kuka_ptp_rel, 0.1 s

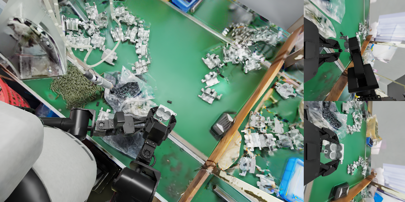R joints 35 -7 7 -142 -3 46 1, 366 -158 150, 80 16 -57, 18 -98 -3, 66. L joints 10 16 -51 -104 14 11 10, 301 -159 102, 65 -68 -34, -65 -73 21, 11. Camera 245 -175 915, 16 12 -98, 61 -80 0

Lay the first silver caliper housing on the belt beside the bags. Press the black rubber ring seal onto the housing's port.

R: PTP_REL {A1 -0.18, A2 -0.81, A3 0.08, A4 -0.05, A5 -0.80, A6 0.04, A7 -0.65}
R: GRIP(24.5)
L: PTP_REL {A1 -0.43, A2 0.35, A3 -0.56, A4 0.03, A5 0.69, A6 -0.20, A7 0.55}
L: GRIP(0.0)
